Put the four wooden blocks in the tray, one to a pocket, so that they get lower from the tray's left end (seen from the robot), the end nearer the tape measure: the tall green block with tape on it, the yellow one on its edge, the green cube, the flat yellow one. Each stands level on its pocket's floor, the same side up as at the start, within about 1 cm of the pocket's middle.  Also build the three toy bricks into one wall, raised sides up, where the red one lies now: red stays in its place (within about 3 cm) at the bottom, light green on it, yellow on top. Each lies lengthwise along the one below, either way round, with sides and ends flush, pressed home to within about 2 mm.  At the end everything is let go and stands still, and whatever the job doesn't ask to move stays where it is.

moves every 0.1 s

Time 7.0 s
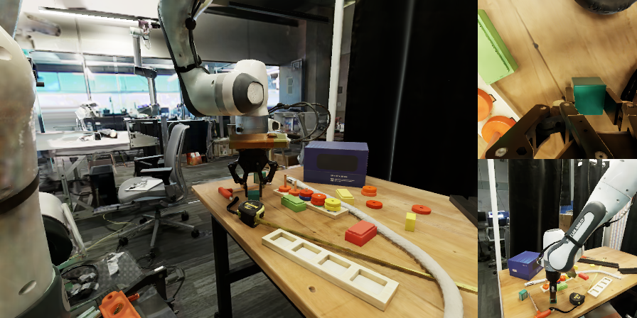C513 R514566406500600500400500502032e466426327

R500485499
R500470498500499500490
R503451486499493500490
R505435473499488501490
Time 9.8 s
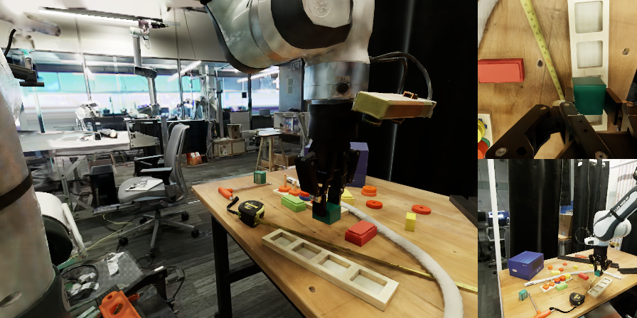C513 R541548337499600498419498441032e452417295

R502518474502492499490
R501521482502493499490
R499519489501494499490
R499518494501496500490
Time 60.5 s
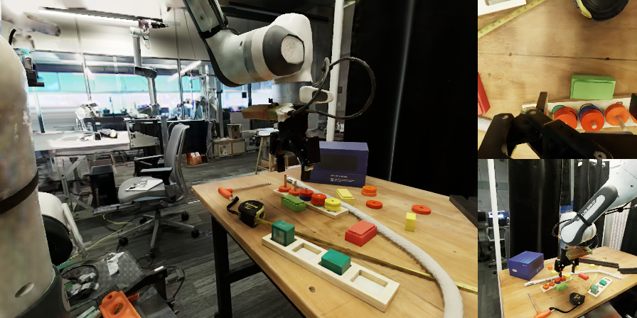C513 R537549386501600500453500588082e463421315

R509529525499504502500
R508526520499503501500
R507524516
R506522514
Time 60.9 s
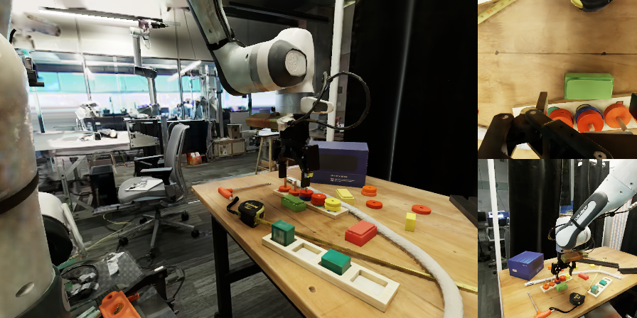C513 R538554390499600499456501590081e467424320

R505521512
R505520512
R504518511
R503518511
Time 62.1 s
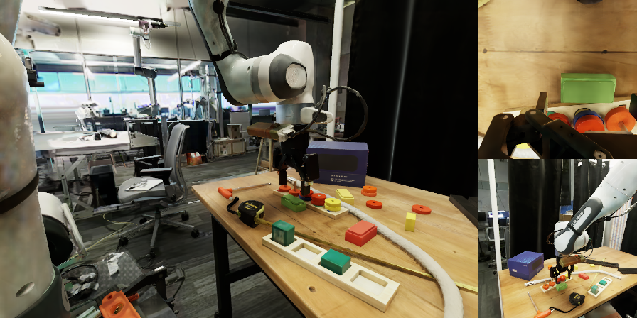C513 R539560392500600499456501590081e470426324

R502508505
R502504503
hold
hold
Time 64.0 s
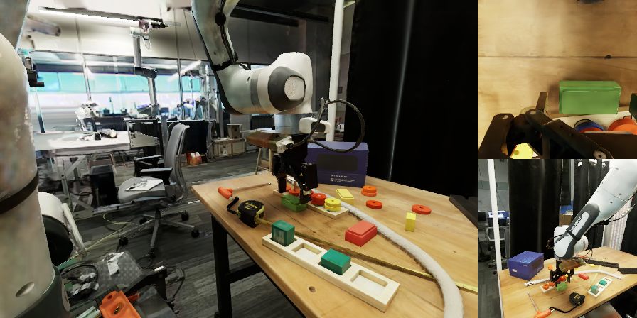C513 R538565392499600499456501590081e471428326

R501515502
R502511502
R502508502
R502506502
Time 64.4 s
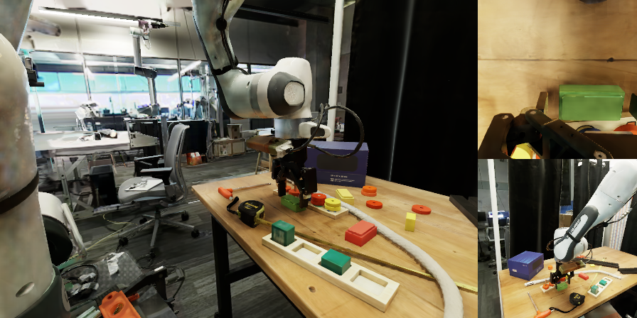C513 R538567392499600499456501590081e472429328

R502505502
R502505502501500500460
R502505501501500500460
R501504501500500500460
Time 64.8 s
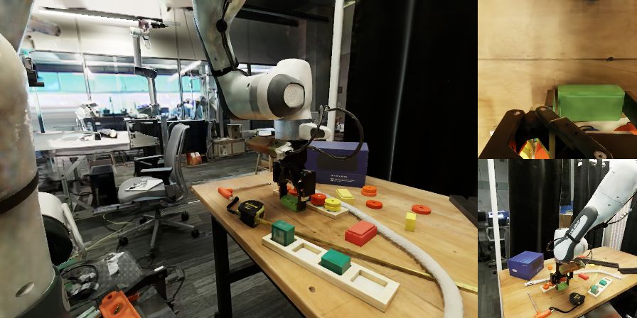C513 R538568392500600500457500590066e473429328

R501502500500500500460
R501502500500500500460
R501502500500500500460
R501502500500500500460
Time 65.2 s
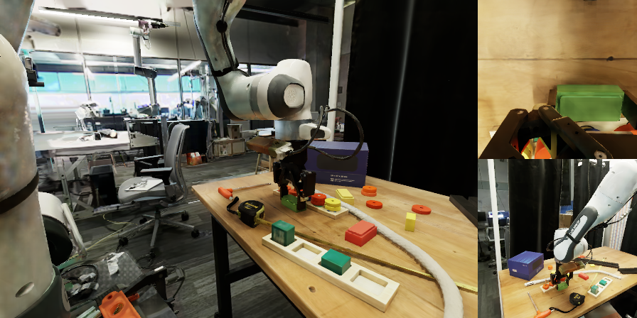C513 R538568392500600500457500590064e473429328

R501502500
R501502500
R501502500
hold
R501487499
R501472499500498500490
R503464497500490500490
R502456494500482500490
R502454489499475501490
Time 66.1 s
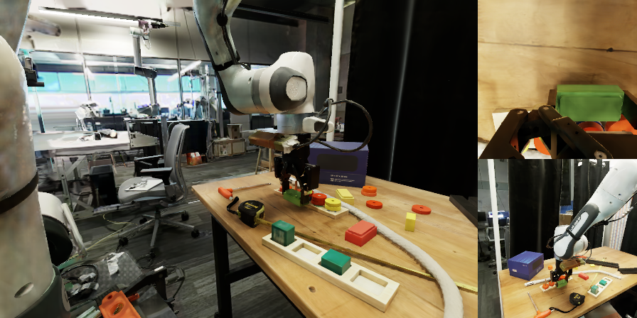C513 R540563393501600501449499586064e472428326

R503454484498473501490
R504459480498471501490
R506463477498471500490
R507468473498470500490
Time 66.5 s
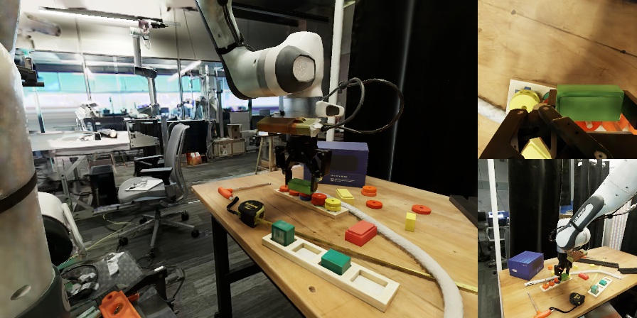C513 R544555389500600501427499569064e470425321

R508472471498470500490
R508477469498470501490
R507480468498470501490
R507483468498470501490
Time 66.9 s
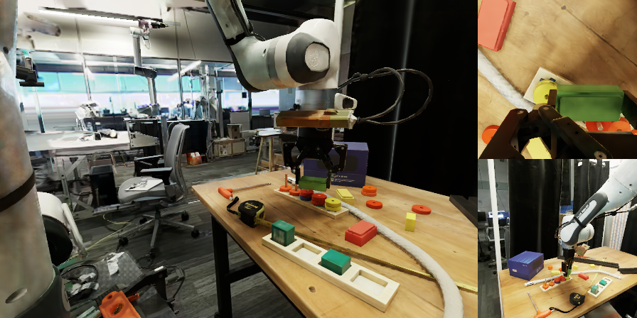C513 R549552382500600501411500545064e470424318

R506485468498470501490
R506485469499471501490
R506486468499471501490
R506485468499471501490
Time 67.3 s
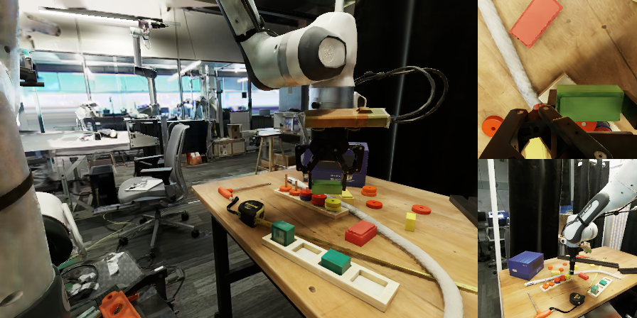C513 R554552374500600500401500517064e471424316

R505485468499471501490
R505486469499471501490
R505486469499471501490
R505488470499471501490
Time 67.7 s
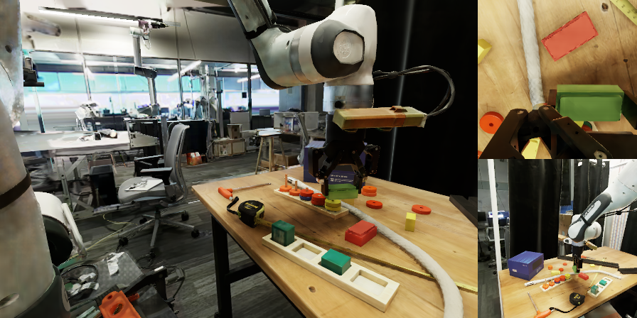C513 R559552366501600500401501488064e472424314

R505490470500470501490
R505493471500470501490
R505497472500471501490
R505502476500472501490
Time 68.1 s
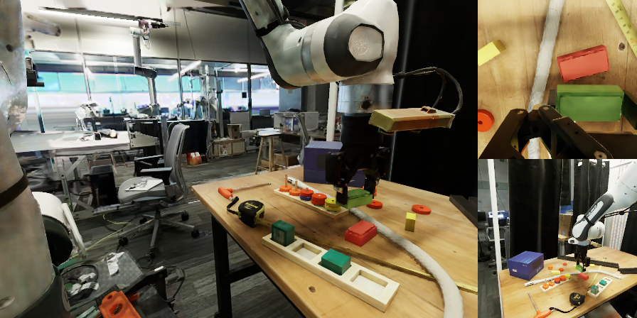C513 R563553358500600500408500460064e473424312

R504507481500474501490
R503506487500479501490
R502508493500486500490
R501507497501491500490
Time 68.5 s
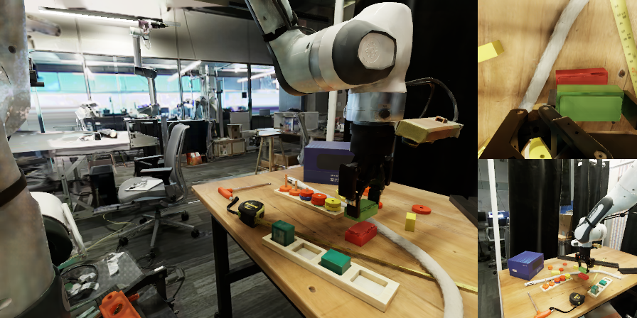C513 R564557354499600499418499443064e476425312

R501505499501494499490
R500504499501495499490
R500502499501497499490
R499502499
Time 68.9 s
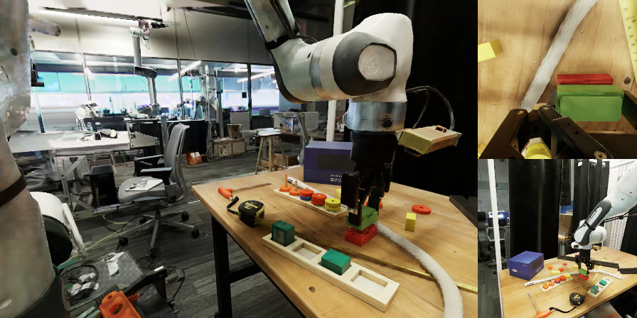C513 R564561353499600499420499441064e478426313

R499501499
R498500499
R498498500
R498495500
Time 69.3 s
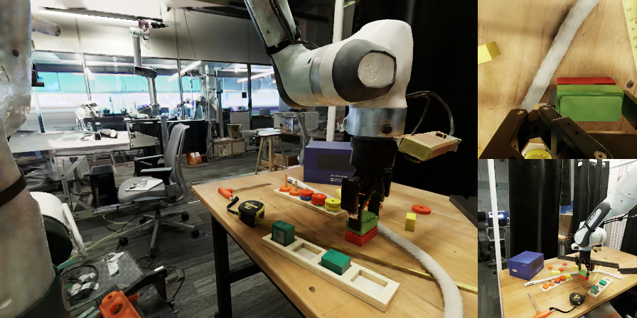C513 R565563353499600499420499441064e479427314

R498494500
R498494500
R498494500
R498494500
R498494500
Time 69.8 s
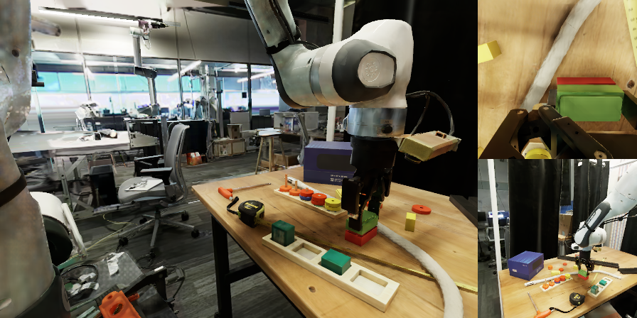C513 R565562353500600500420499440064e479427314

R497494499
R497494499
R497494499
R498495499
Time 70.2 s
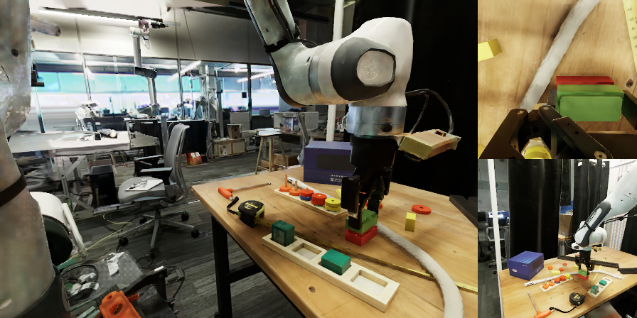C513 R564562353500600500420500440064e478426314

R498497499
R499499499
hold
hold
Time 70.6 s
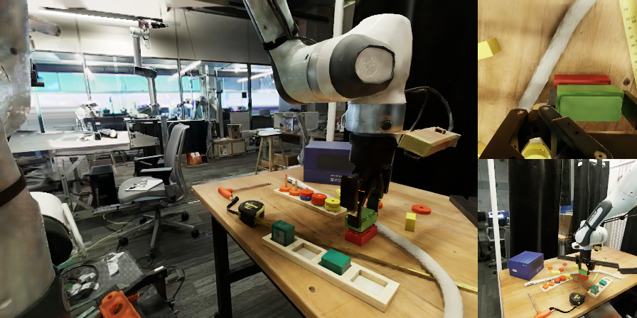C513 R564561353500600500420500440064e477426313

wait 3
R501502501
R502504501499499501490
R502505501
R503506501
R503507501
R503508501
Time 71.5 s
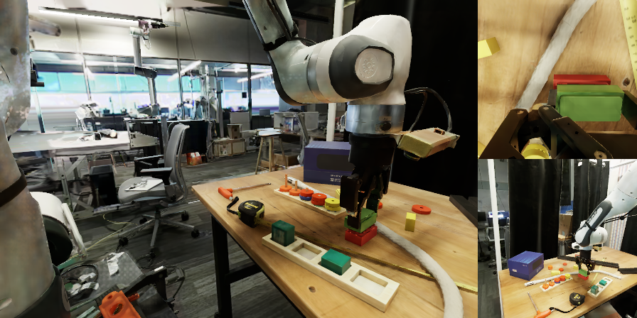C513 R564561353500600500421500439064e477426313

R503508501
R504507501
R504506501
R505505501
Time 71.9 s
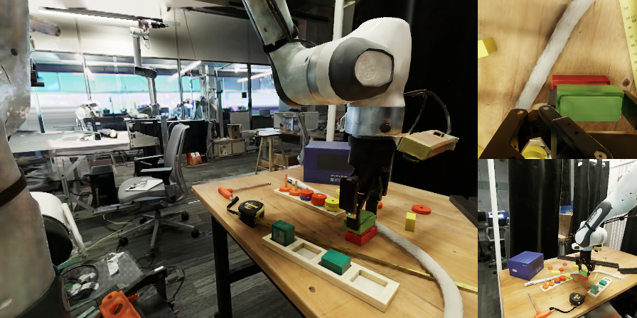C513 R563562353499600500421499439064e478426313

R505504501
R505504501
R505504502
R505503502
R504503501
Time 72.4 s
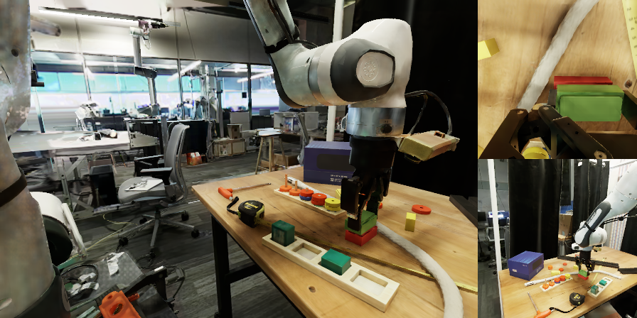C513 R564562353500600500421499439064e478426314

R502503500
R500503500
R499502499
R498502499
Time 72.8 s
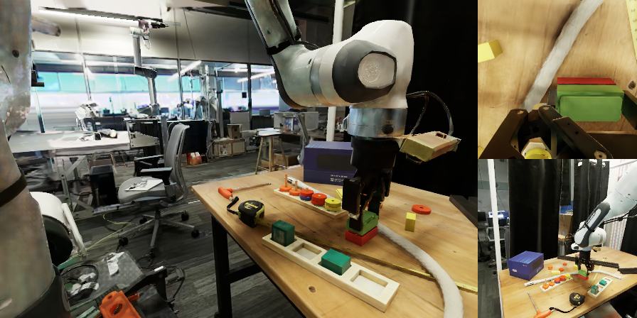C513 R565563353500600500421499439064e479427314

R498502499
R498502499
R498502499
R498502499
R498501499
R498501499
R498501499
R499503500
R499504500
R499506500
R499507500
R499507500
R499508500
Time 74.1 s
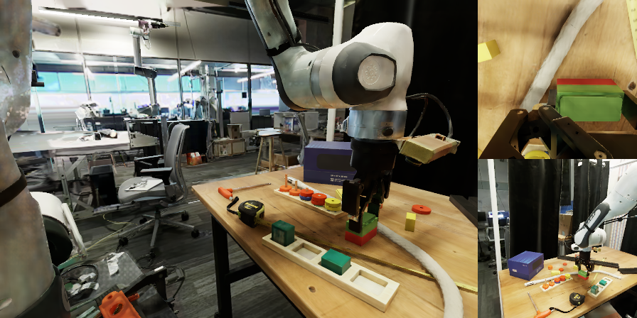C513 R565563353499600499421499439064e479427314

R499510500
R499512500
R499512500
R499512500
R499512500
R499512500
R499512500
R499511500
R499511500
R499511500
R499511500
R499511500
R499511500
R499511500
R499511500
R499506500
R499501500
R499501500500500500514
R499501500500500500507
R499501500500500500507
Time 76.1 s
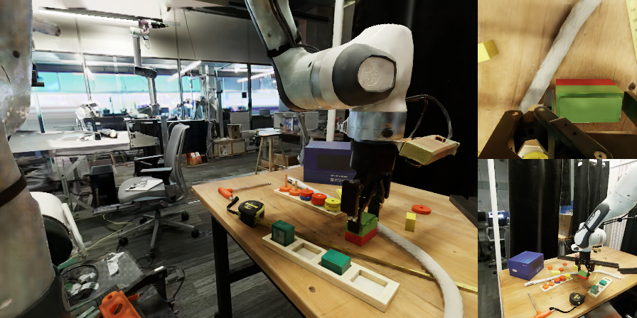C513 R564565353498600499421498439070e480427315

hold
R502493502
R504490502
R504490502
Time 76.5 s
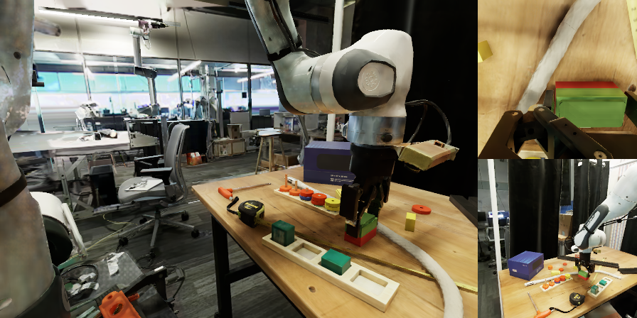C513 R564566353498600499421498439070e480428315

R503491502
R501493501
R500496500
R499484502
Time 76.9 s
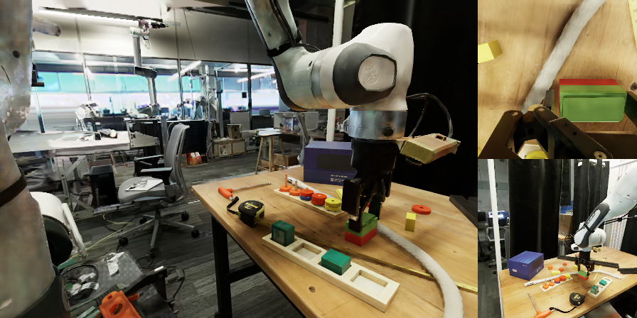C513 R565563354500600500421499439070e479427314

R499472504
R501461515500508500489
R504455526500517501489
R506464536499522501481
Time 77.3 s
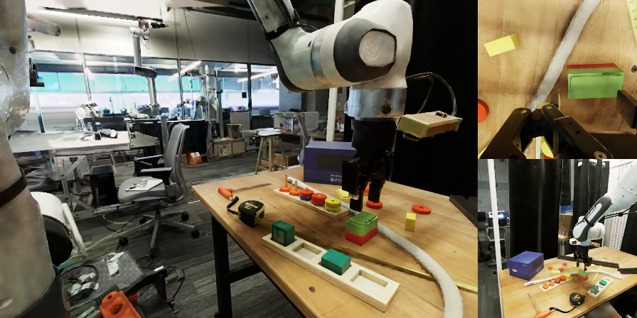C513 R567553358501600501416502445059e476425313

R508477543498523502489
R507490538498520502490
R510501539497520503500
R513507540497521503500
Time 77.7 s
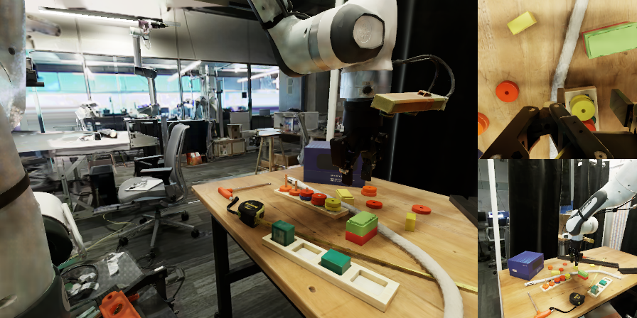C513 R568546371502600502407503463048e475426316

R514510536497519503500
R516512540497520503500
R516512543497521503500
R515511539497519503500
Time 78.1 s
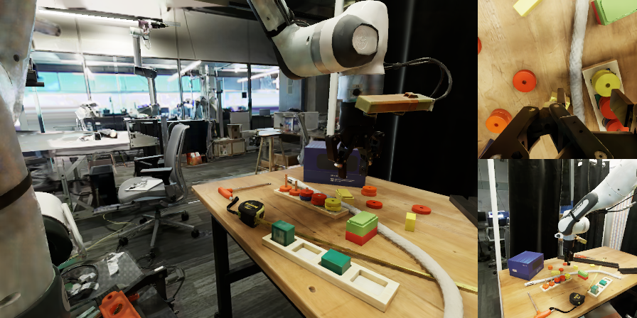C513 R571546382501600502402502480048e480430321

R515515542498520502500
R515518542498521502500
R514519538498519503500
R512525532498518503500
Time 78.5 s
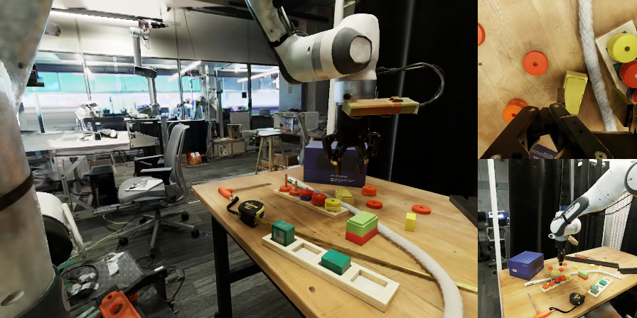C513 R574548393502600502400502498048e484435327

R510527525498516503500
R508528519498514503500
R506526515498512503500
R505523511498509502500
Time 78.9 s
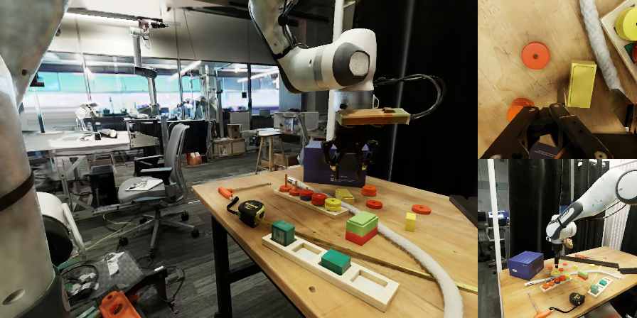C513 R576553399501600501400501509048e487439332

R504521508498507502500
R503520506498505502500
R503519505498504501500
R502518505498504501500
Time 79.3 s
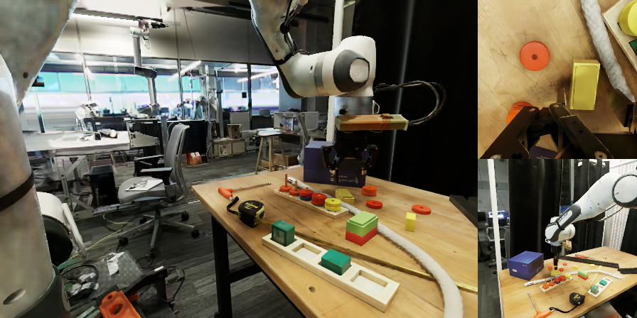C513 R576556399500600501401500512048e488441333

R502518504499504501500
R502518504499503501500
R503516504499503501500
R503514504
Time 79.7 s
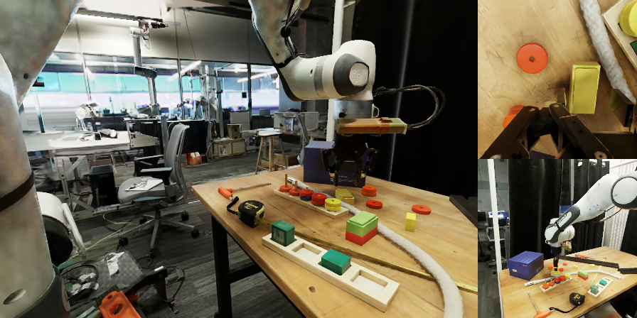C513 R576558400500600500401500512048e489442334

R503512504
R503511504
R503510504
R503511504
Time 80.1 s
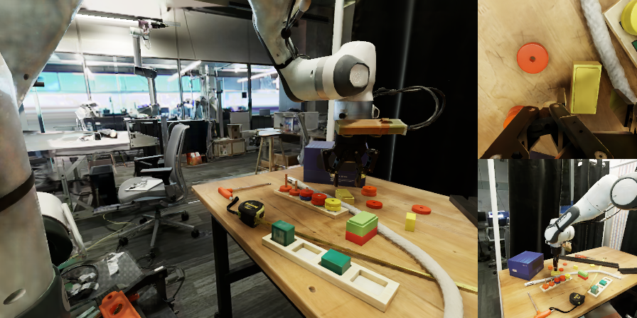C513 R577559400499600500401499513048e489443334

R502510503
R501508503
R501504502
hold
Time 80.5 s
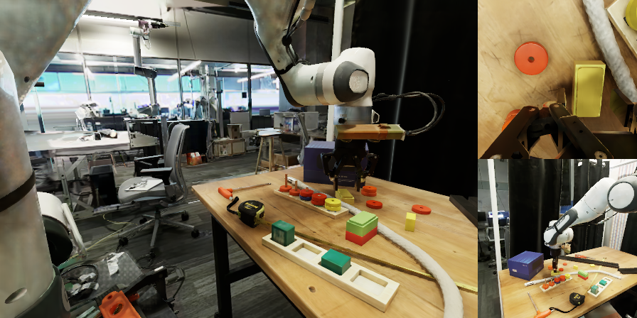C513 R577562401499600499401499515048e490445336

R501498500
R500497499
R499498499
R498499499
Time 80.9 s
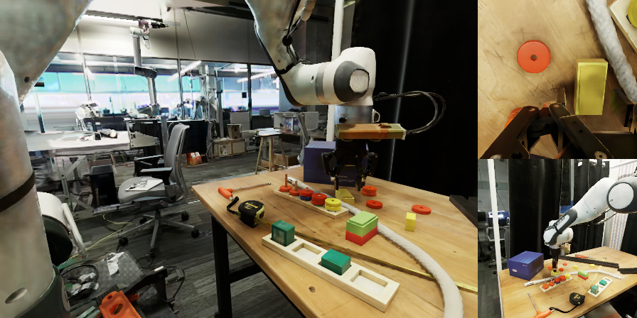C513 R578561401500600500401500515048e490445336

R498499499
R498499499
R498499499
R498499499
R498499499
R497500502
R497502505
R497501505
R497501504
R499503502
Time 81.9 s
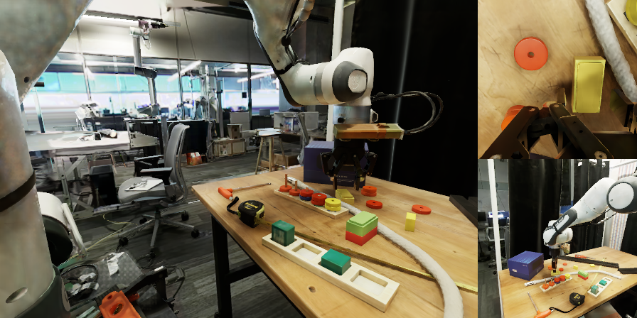C513 R577561402500600500401500514048e490445337

R499505501
R500507501
R500509501
R500510501
R500511501
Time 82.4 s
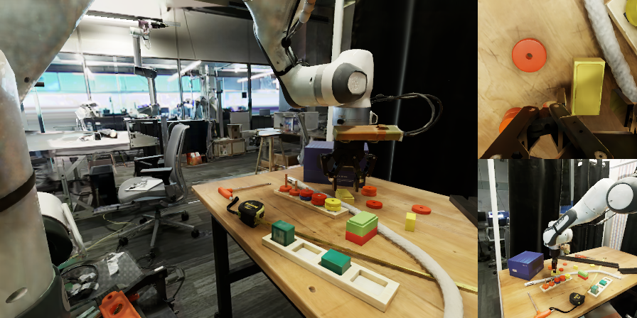C513 R576563402499600499401499514048e490446337

R501510502
R501510502
R502510503
R502511503
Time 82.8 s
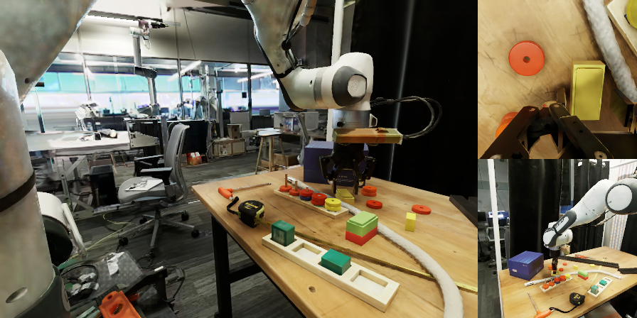C513 R576564401498600499401499514048e491446337

R503511503
R503510503
R503508503
R502506504
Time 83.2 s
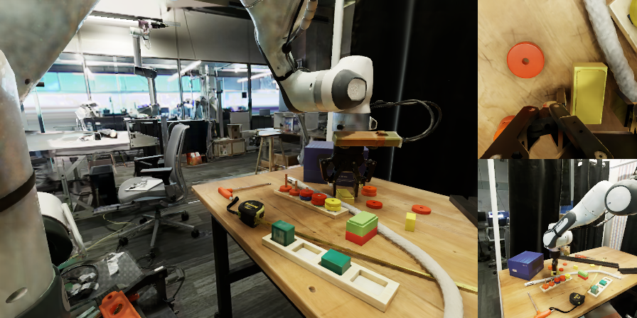C513 R576566401498600498401499514048e491447338

R502505504
R502504504
R502504503501500499460
R501503502501500499460
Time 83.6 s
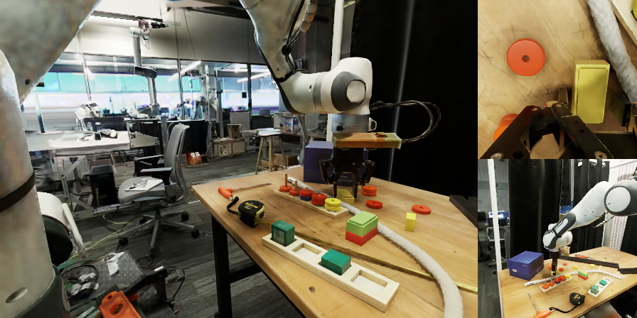C513 R577567402499600499401499514040e491447338

R501502500501500499460
R500501499500500500465
R500501499500500500468
R499501498500500500468
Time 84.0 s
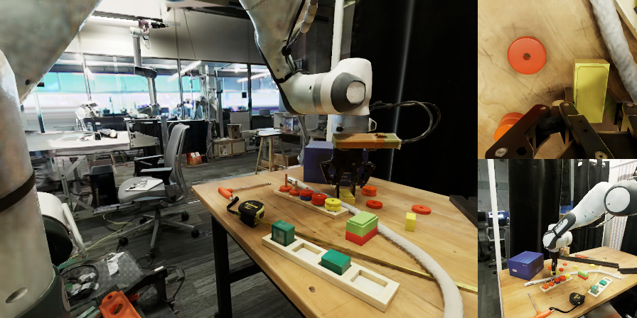C513 R577567402500600500401500514032e491447338

R499501498500500500468
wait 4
R499486498
R499472498
R497454491500508500490
R495439484499516500490
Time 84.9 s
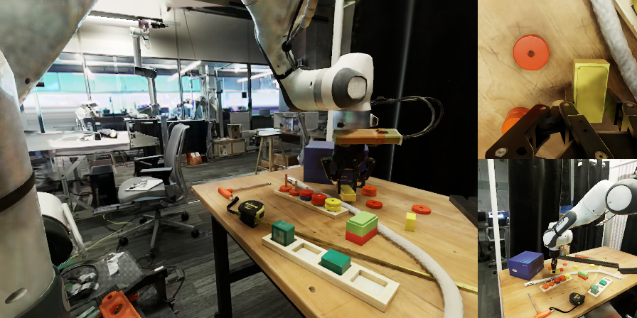C513 R578562403501600501402501519032e490445336

R489440470499520501490
R484448459498520502490
R481461458498517502490
R478474454498517502490
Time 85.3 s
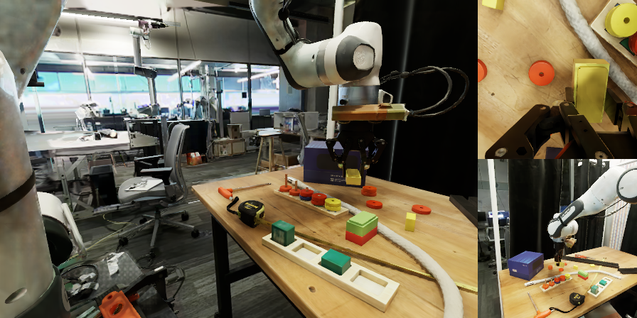C513 R577550393501600501407501538032e485437330

R477483452498518502490
R479487455499517502490
R480489455499517501490
R481489455500518500490
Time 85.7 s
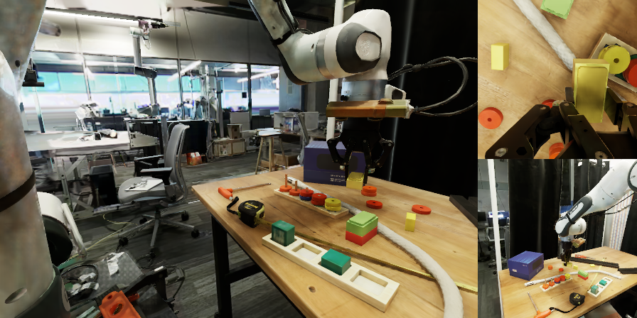C513 R573549380499600499416500554032e480431325

R483489459500517499490
R483489457501518499490
R483490456501518499490
R485490460500516499490
